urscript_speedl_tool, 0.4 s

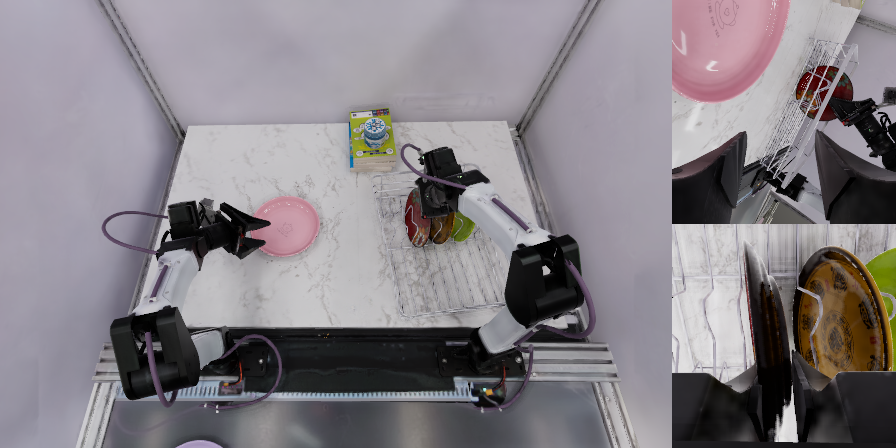R 214 845 511, -5 88 48, 99 0 11, 14. L -211 818 446, 59 55 59, 33 -83 45, 56. Camera 955, -3 87 49, 100 3 0

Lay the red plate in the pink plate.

speedl(in_tool([-0.003, 0.015, 0.000, 0.00, 0.00, 0.00]), a=5) # right
rq_move(255) # right
speedl(in_tool([-0.043, 0.075, -0.009, -0.37, -0.07, -0.15]), a=5) # left
rq_move(85) # left
